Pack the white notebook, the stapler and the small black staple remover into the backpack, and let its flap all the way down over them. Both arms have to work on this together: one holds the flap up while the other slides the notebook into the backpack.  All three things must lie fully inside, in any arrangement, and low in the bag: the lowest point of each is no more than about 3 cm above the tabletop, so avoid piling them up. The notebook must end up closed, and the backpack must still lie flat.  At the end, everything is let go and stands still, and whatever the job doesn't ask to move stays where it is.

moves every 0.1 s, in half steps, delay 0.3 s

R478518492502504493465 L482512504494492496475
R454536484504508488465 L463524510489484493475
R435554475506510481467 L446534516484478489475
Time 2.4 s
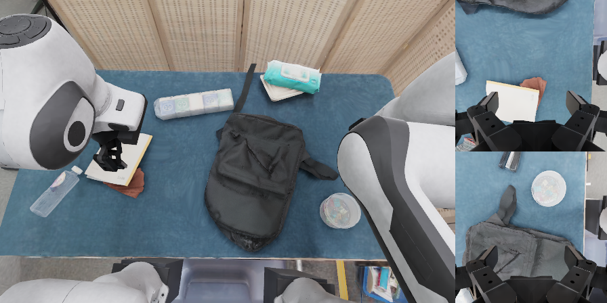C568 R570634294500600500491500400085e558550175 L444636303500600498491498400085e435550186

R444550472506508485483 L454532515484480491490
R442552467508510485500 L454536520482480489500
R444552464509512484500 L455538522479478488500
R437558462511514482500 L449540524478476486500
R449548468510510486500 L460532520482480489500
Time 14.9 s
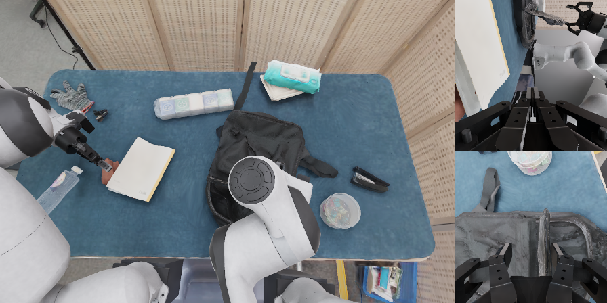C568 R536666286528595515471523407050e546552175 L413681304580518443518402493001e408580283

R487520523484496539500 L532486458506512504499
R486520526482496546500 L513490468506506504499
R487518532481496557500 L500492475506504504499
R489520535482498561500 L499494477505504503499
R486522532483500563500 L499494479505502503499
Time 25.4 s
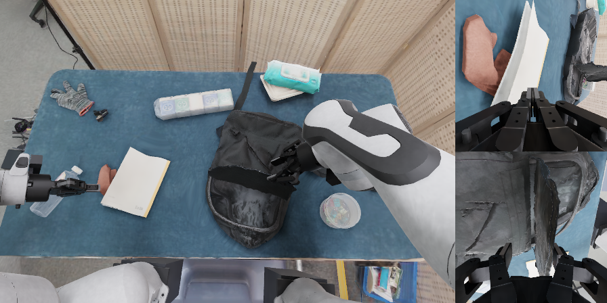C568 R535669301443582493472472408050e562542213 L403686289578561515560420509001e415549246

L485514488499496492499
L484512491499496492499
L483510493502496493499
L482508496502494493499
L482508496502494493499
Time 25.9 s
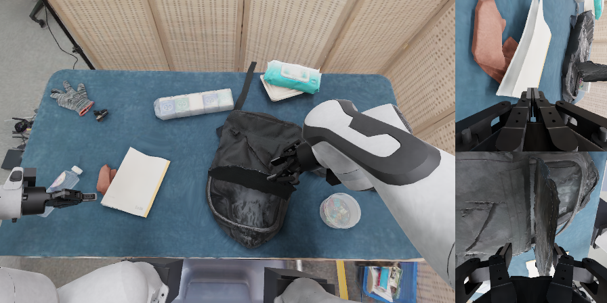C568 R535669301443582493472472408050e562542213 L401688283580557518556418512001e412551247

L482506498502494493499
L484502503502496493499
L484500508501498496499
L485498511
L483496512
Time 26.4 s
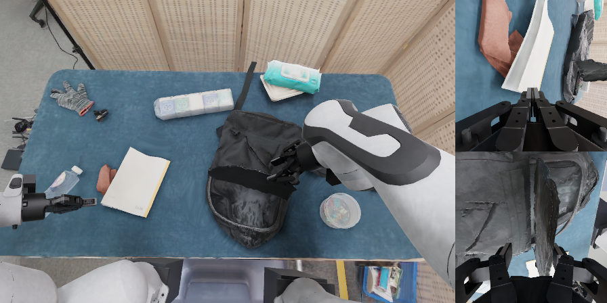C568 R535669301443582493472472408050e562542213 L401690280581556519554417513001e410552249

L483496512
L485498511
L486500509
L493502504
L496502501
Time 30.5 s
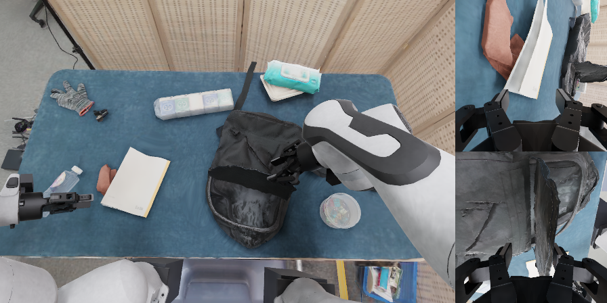C568 R535669301443582493472472408050e562542213 L399690282581554521553416513060e408554251

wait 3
L503516501
L504532501
L509546501499502498500
L512560498
L514564497499504496500
L512562498
L515546501
L515532506499504496500
L516520509
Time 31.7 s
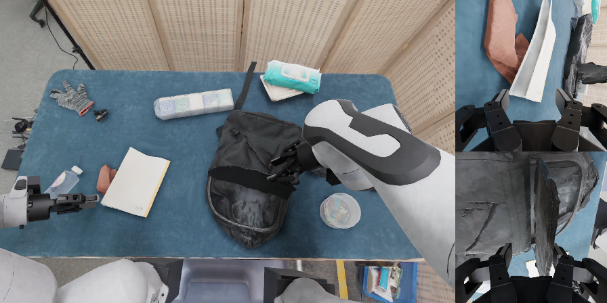C568 R535669301443582493472472408050e562542213 L401696282582553522551415513060e406556254

L514514510
L513510508
L517510507499502498500
L518510504
L522512503
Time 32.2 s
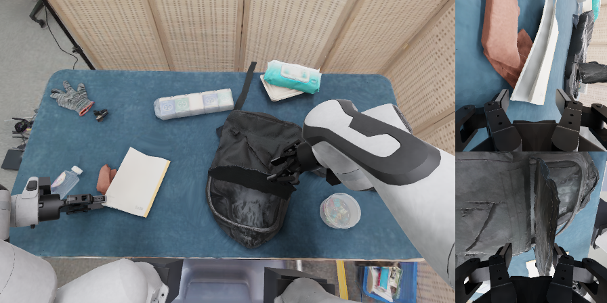C568 R535669301443582493472472408050e562542213 L405699283584551521549414512060e405559258

L520512502
L515512499
L510510499
L508510497
L506510498
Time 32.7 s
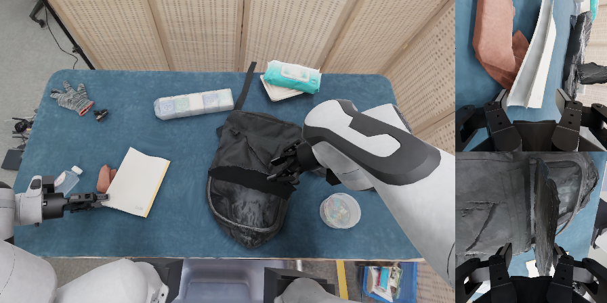C568 R535669301443582493472472408050e562542213 L407699284584550521548413512060e405559259

L506510498
L506510500
L504508501
L502504499
hold
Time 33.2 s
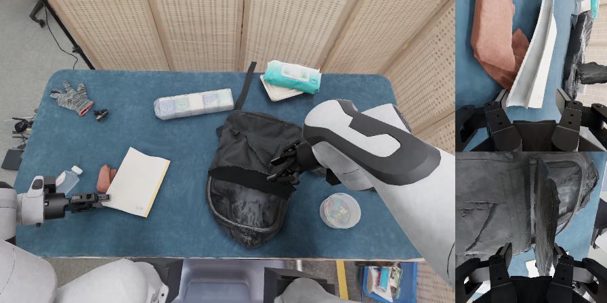C568 R535669301443582493472472408050e562542213 L408700284584550521548413512060e405559259

hold
L496500499
L496498499
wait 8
L497490499510502492460
L496480495517504488460
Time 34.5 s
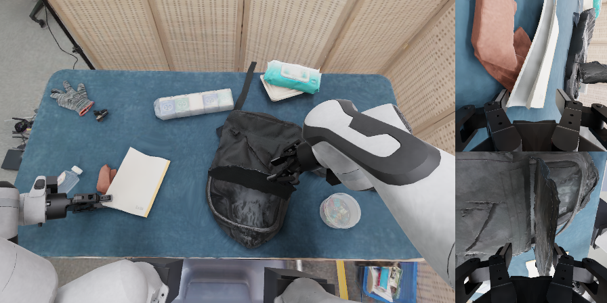C568 R535669301443582493472472408050e562542213 L408701283584551520549414512060e405560260

L493472492523506482460
L490468489525506479460
L487468485526508477470
L488470483524510477481
L492478482517510482490
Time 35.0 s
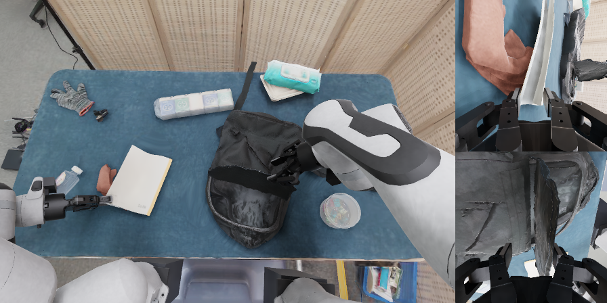C568 R535669301443582493472472408050e562542213 L408698284586545523546411504025e404560259

L491492486507508489494
L498496488502508493494
L503494491500508494494
L506492492500508494494
L506492492500508494494
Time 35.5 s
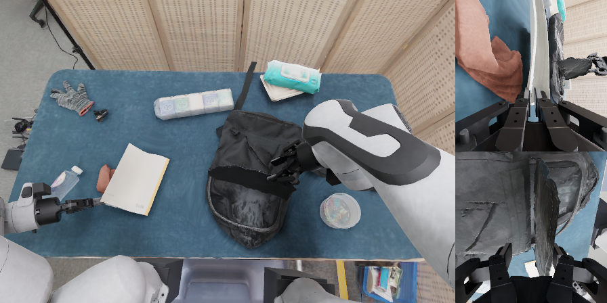C568 R535669301443582493472472408050e562542213 L406695283590535527538408492006e399563259

L504494492500506494494
L500496494
L499498496
hold
hold
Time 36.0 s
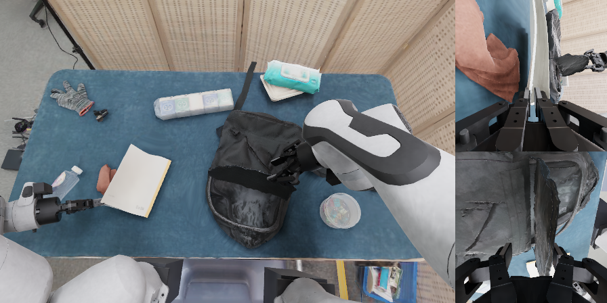C568 R535669301443582493472472408050e562542213 L407694282591533525536407490006e398564260

hold
hold
R501502504496500501460 L504482501
R502502506492500503460 L508466499
R503504509491500503460 L514452497498502501494
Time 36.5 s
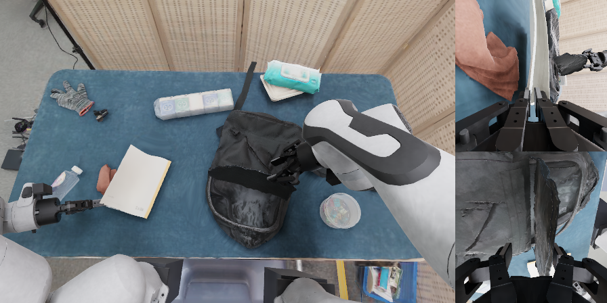C568 R535669301443582493472472408050e562542214 L407694281592532524535407490006e398564260

R504506513488502502468 L519440500496504501494
R506506517488502502484 L534436501493512498494
R506504517486502503493 L549438502491520497494
R505486521482502504495 L566448503487530494494
R504468526480502503495 L578458506487538492494
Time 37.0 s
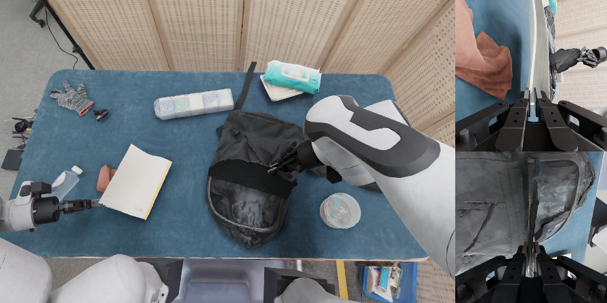C568 R535669301442581490472469409006e562542216 L408690281593530521533406489006e399563259

R505450534478502503495 L586466505484542491494
R506440538476502504495 L584470506484544491494
R508438544476504504495 L588476498484538495494
R508440548476504504495 L590482493484534497494
R506460536482504502495 L566488490489522499494
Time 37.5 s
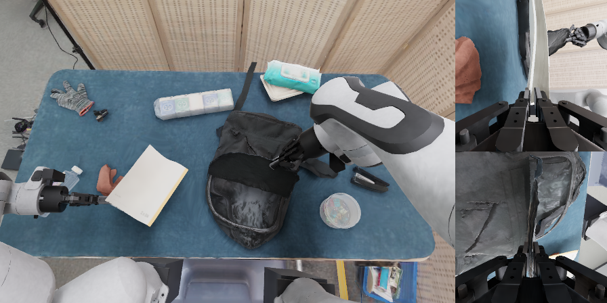C568 R535665305440578482473459413005e562543222 L419682281597524500523403489006e404560259

R506466536484502503495 L572492482491514503494
R506468536486502503495 L580494473491508505494
R506468536486502503495 L580494469492506507494
R503474528490502501495 L593498469492504509494
R502484518494502500495 L600498471491504511494
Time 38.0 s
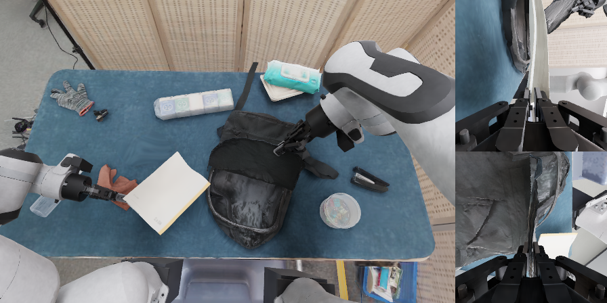C568 R537655312439574473473448419005e563544227 L432680281596518480517402491006e410560263

R499492511 L598498478494502513494
R498496507 L603500487494498513494
R497498505 L607502492494494513494
R497496505 L593502494494492513494
R497498505 L594504502494488513494
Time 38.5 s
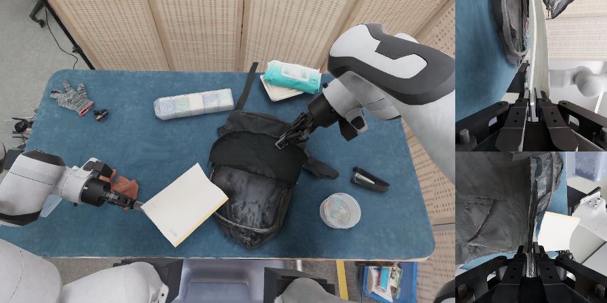C568 R537652315438573470473444421005e564545231 L446680275594517472516401495006e415557262

R499498504 L597506512494482513494
L578506514494482513494
L582508517494480513494
L584510524492478513494
L570508521494480513494
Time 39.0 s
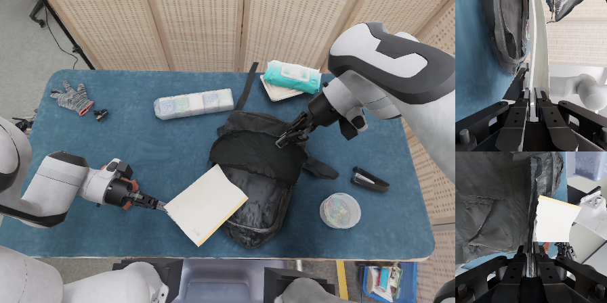C568 R538651315438573470472444422005e564545231 L461681275595518474518402499006e421555261

L575510523491478511494
L579512528491476511494
L560510522491480511494
L562514521491480510494
L563516530489476510494
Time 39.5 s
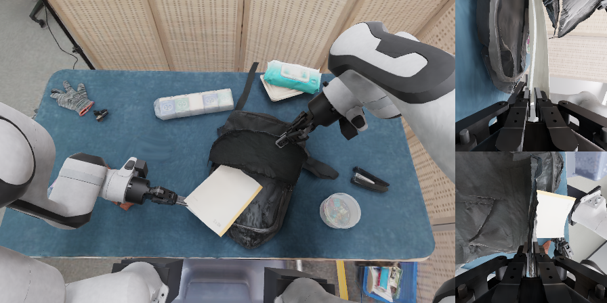C568 R538651316438573470472444422005e564545231 L475682281597518482519402505006e425555262

L568520538488474508494
L570526538485474507494
L565528537485476507494
L559532537485476505494
L538530525487482506494
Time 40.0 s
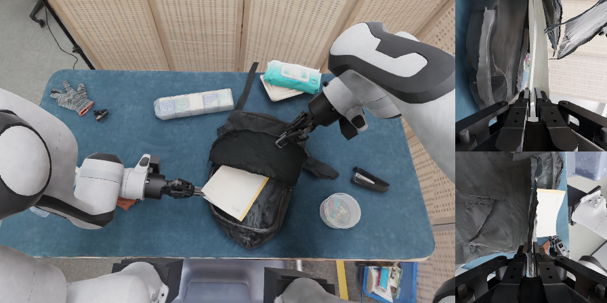C568 R538651316438573470472444422005e564545231 L487683288598518493519402510006e430555263

L530530528489484506494
L525528530489484506494
L525526532489484506494
L520526523489488506494
L518526517490490508494
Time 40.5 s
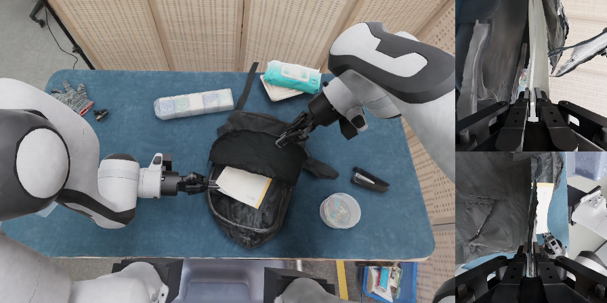C568 R538651316438573470472444422005e564545231 L496685294599517503516403516006e433556266

L516526516492490507494
L516524518492490507494
L516524518492490507494
L516522518492490507494
L517522520491490505494
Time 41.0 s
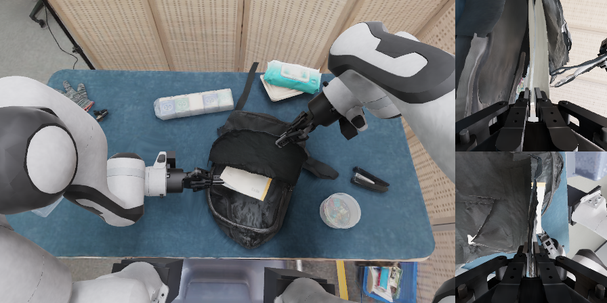C568 R538651316438573470472444422005e564545231 L499686298599516507514403519006e434558268

L514520516492492507494
L509520514494492506494
L506518513494494506494
L506518511494494506494
L503516509494494508494
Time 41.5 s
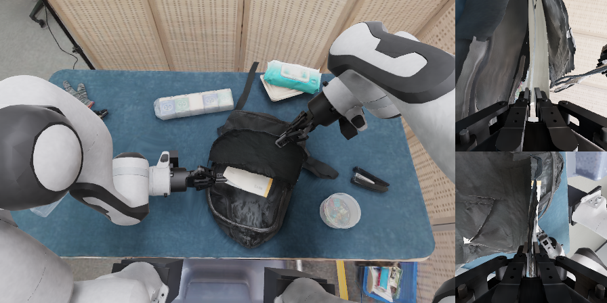C568 R538651316439573470472444422005e564545231 L501686300598515509513403521006e435559270

L503516509494494508494
L503514503496496506494
L501510497495498504494
L499506496
L495504497
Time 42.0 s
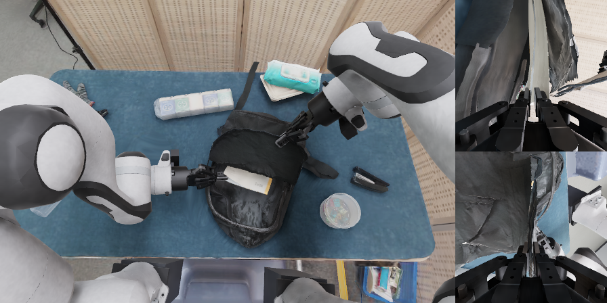C568 R537651316439573470472444422005e564545231 L502688302598517511514404523006e435559270

L495502497
L495500497
L497500497
L499500496
L501498496
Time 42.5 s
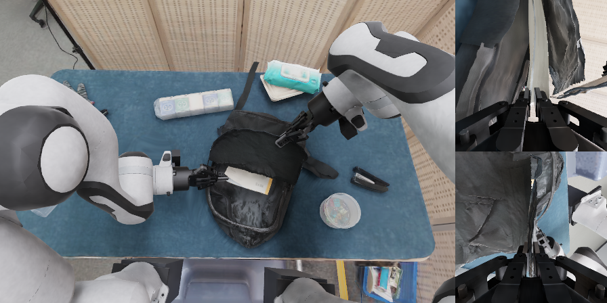C568 R537651316439573470472444422005e564545231 L502689302598518511515404525006e436559270

L501498496
L501498496
L501498496
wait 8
L504500501509500514520
L507504502516500528520
L511508503521500544520
L513504500524502551510
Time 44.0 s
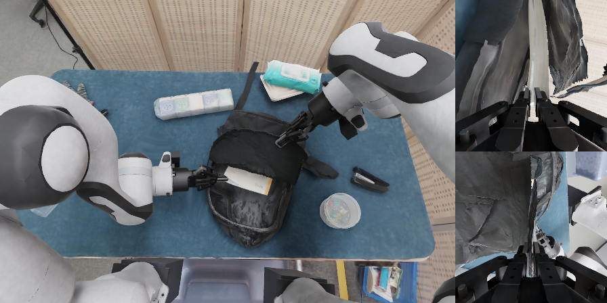C568 R537651316439573470472444422005e564545231 L502689301598519512515404525006e437559270

L514500497522504554500
L511500496518504555500
L508508497510504556500
L506514498504502556500
L497512499498500551500
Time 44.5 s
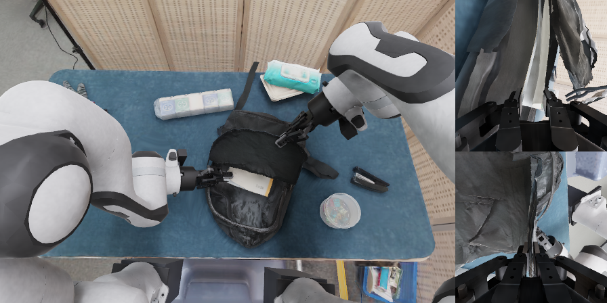C568 R537651316439573470472444422005e564545231 L505693302590540514538409515026e443553261

L494508502494498546500
L477482506496498531500
L460460505498496520500
L436446505498502520500
L413440498498506524500
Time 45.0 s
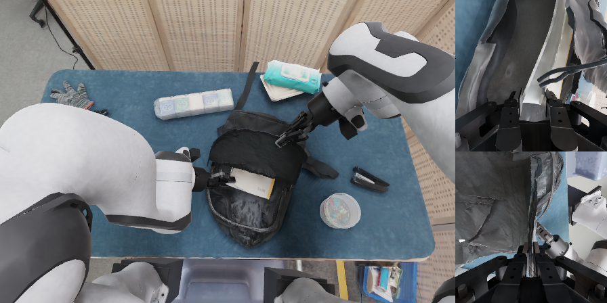C568 R537651316438573470472444422005e564545231 L505696299574566513565425512026e448548249

L397438501499510534500
L389438503501512540500
L409450505503510533500
L408458503503510533500
L400470498501514534500
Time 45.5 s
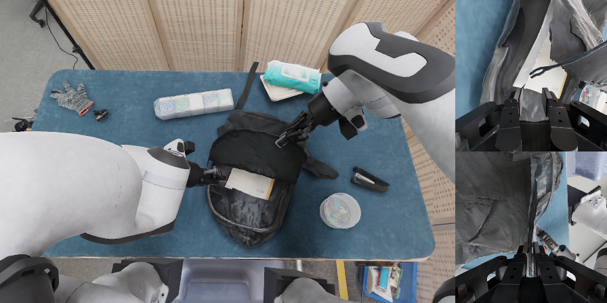C568 R537651316438573470472444422005e564545231 L496690299564576506576435511026e446544237

L404478498500512532500
L400486498501512527500
L399492494501514523500
L395498489499516523500
L391500488499518523500
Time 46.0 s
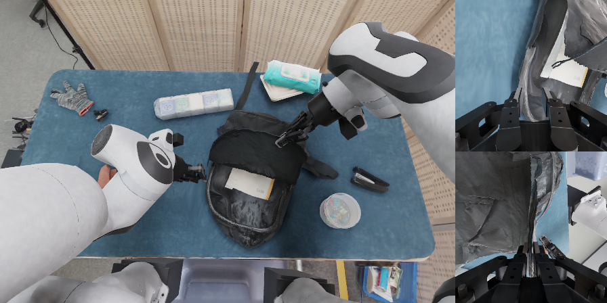C568 R537651316438573470472444422005e564545231 L480685298549587499587451503026e442542223

L390500486499518523500
L390500486499518522500
L417496492501512516500
L416496494501514516500
L411498492502518518500
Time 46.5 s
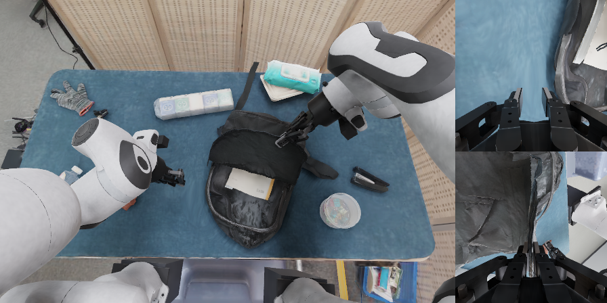C568 R537651316438573470472444422005e564545231 L463687295537593492592463492026e441542220

L398500490501522521500
L416496494503516516500
L411498494503518516500
L406500491502520518500
L393502489501524521500
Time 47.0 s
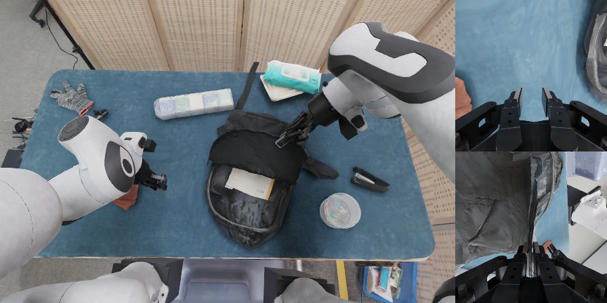C568 R537651316438573470472444422005e564545231 L449689292527595487594471483026e440542220

L414498495501518516500
L411500494501518516500
L407504493502520518500
L394506491501524521500
L415506497501518516500
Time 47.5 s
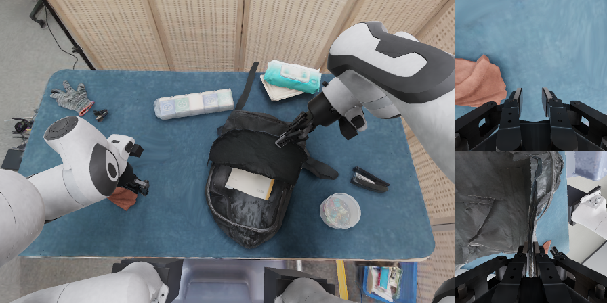C568 R537651316438573470472444422005e564545231 L435690289517597483594479474026e440542221

L411508498503518516500
L404512498502522518500
L394516498503524520500
L414514501503518516500
L414520501503518516500
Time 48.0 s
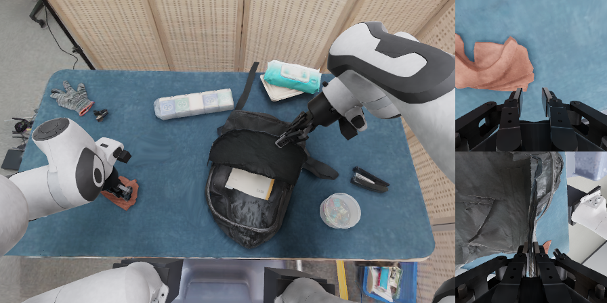C568 R537651316438573470472444422005e564545231 L421691285506598480592487464026e440542221

L410526501501522516500
L419526504503520516500
L437540508504512511500
L456552513504508507500
L472566518504504505500
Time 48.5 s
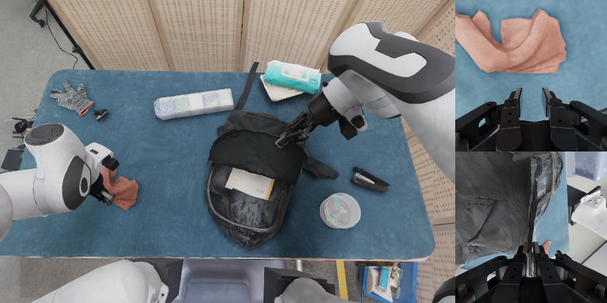C568 R537651316438573470472444422005e564545231 L406693282494597478588495453026e437542225

L482576521
L492566532
L498554543
L502536556506494500500
L505520564507490502500
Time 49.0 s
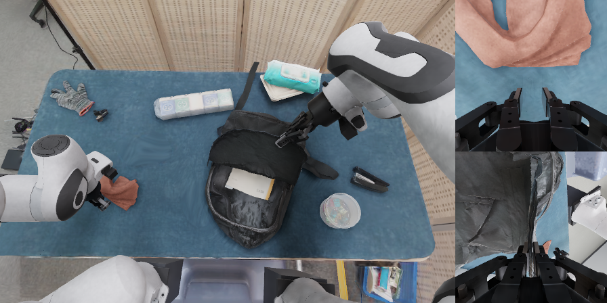C568 R537651316438573470472444422005e564545231 L401701280488597478585499448026e431544234

L510510566507486502500
L515504564507484502500
L517504558505484503500
L511504547504488501500
L510504541503488501500
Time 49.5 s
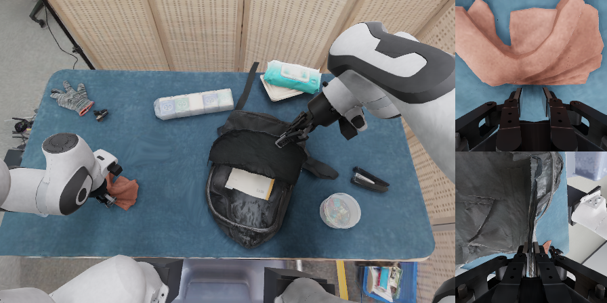C568 R537651316438573470472444422005e564545231 L402707284490597478588498452026e425546243

L510504541503488501500
L512504542503486501500
L513504544503486501500
L512504542503488501500
L508504537502490499500
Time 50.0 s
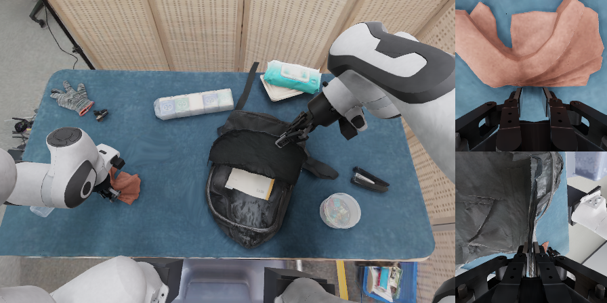C568 R537651316438573470472444422005e564545231 L404707288491597478591499458026e425547244

L507504534502494499500
L504504530
L503504528
L503502528
L503502528
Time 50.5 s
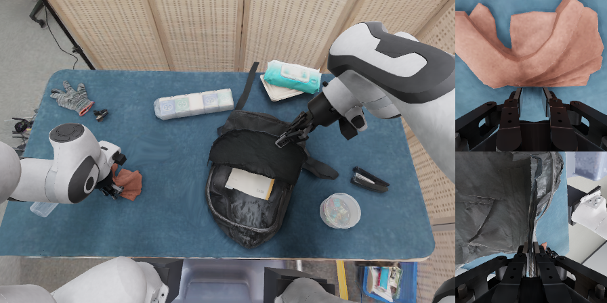C568 R537651316438573470472444422005e564545231 L405707290492597478592499462026e425547246

L502502525
L499504517
L499504509
hold
hold
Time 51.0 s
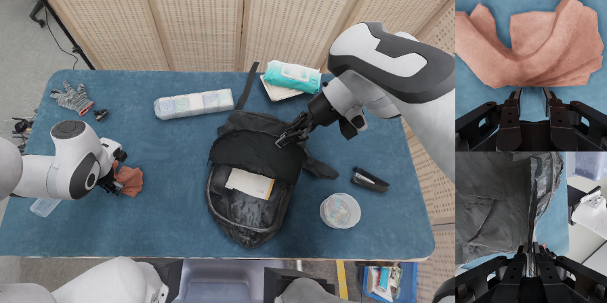C568 R537651316438573470472444422005e564545231 L406707293492597479593499463026e424548247

L499498496
L497496497
L497496497
L496462493501508502540
L494426489501516502540
L489410499500530500540
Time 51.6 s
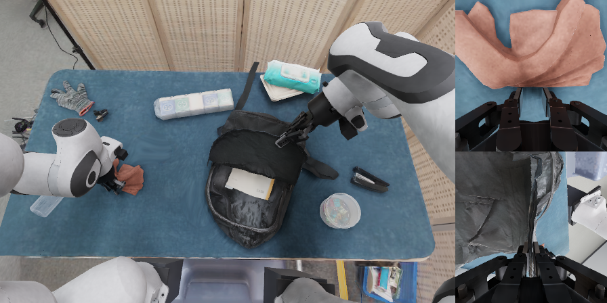C568 R537651316438573470472444422005e564545231 L406707294492597478593499463026e424548247

L484404508503540501532
L482424521504550499519
L482448529503554497507
L486470539501558496500
L488480546498558494500
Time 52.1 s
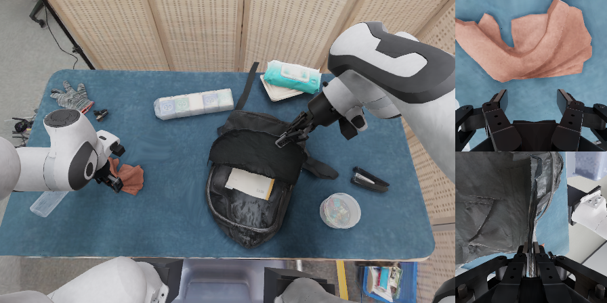C568 R537651316438573470472444422005e564545231 L405698296491597478588498452066e429545241

L486484553498560494500
L484488558496562493500
L482492561496562493500
L481494561496562493500
L481496561496562495500
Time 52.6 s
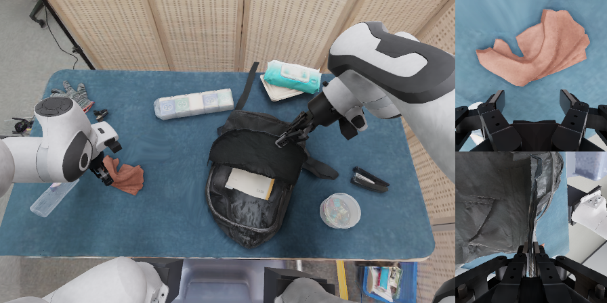C568 R537651316438573470472444422005e564545231 L402692303487598484568497426070e431544238

L478496560496562495500
L478496560496562495500
L476496561497562497500
L475496559497562497500
L475498559495562497500
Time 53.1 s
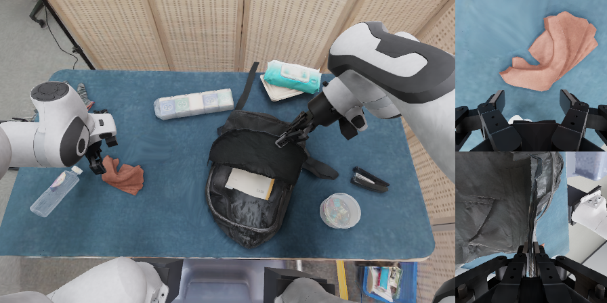C568 R537651316438573470472444422005e564545231 L399690314487598488537494407070e429545242

L474498560495562497500
L474498560495564497500
L472498562497564497500
L472498562497562497500
L472500560497562497500
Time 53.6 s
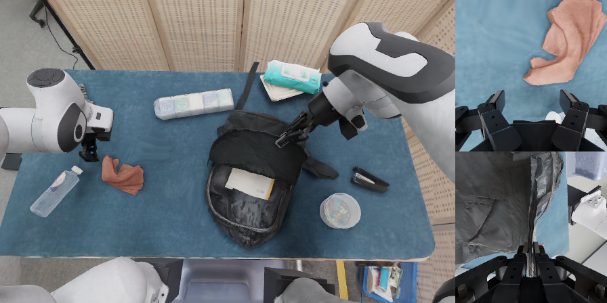C568 R537651316438573470472444422005e564545231 L397689325487599492503492400070e426547246

L472500560496562495500
L472500560496562495500
L472500560496560495500
L474502561498560494500
L474502561497560492500
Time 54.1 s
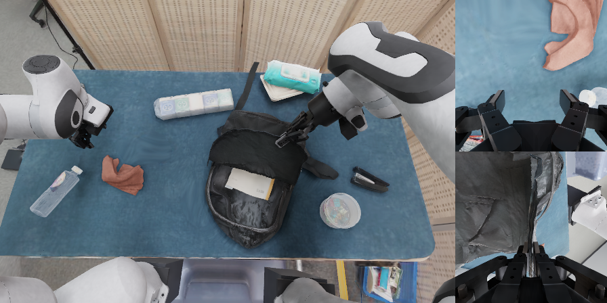C568 R537651316438573470472444422005e564545231 L394688336488599496466492406070e423550251

L476502561497560492500
L477502563497560492500
L477502563497558492500
L477504563497558492500
L477504565497558492500
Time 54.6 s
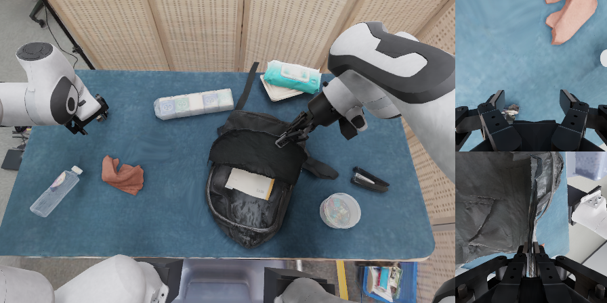C568 R537651316438573470472444422005e564545231 L390687346490599499435492425070e418553257

L477504565497560492500
L477504565497560492500
L477504565497560492500
L482504546498542494500
L483504544498540494500
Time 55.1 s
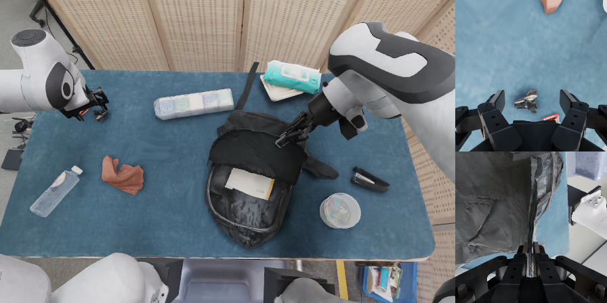C568 R537651316438573470472444422005e564545231 L387687357493600500412494452070e413558262

L484502539498538494500
L483500537498540494500
L485500530501530496500
L484500527501526497500
L486502522499524498500
